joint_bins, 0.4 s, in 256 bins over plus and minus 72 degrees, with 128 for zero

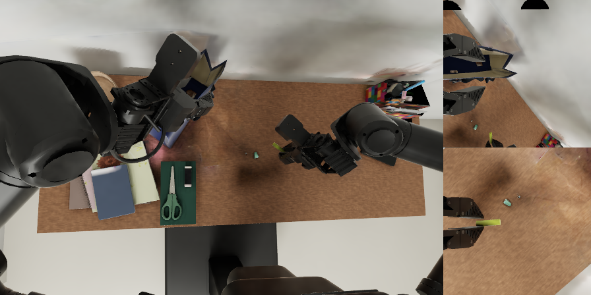R joints -96 -44 103 -112 -141 64 -50, 343 -123 85, 2 4 -100, 76 -64 -1, 15. L joints 64 114 92 -110 124 71 21, 468 175 306, 43 -37 -82, -64 -77 1, 49. Camera 301 204 848, 7 -16 -99, -1 -99 16

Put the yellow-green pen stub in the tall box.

125 124 127 128 128 133 131 0 127 129 128 128 131 128 131 120
